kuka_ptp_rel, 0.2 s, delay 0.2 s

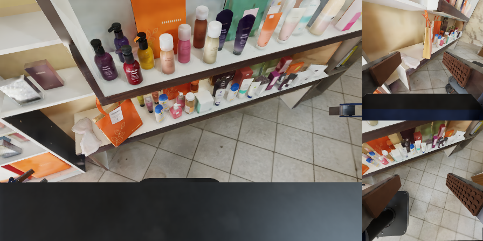R joints 39 -71 -160 94 93 21, 284 -443 553, 55 -3 -84, -1 -100 3, 75. L joints -74 -45 65 109 -93 4, 205 566 213, 85 -46 -26, -46 -88 8, 75. Torso joints 11. Base. Camera 21 -1 925, 53 -1 -85, 0 -100 1

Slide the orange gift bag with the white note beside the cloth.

SET_base({forward 8.0, left -6.1, turn_left -0.78})
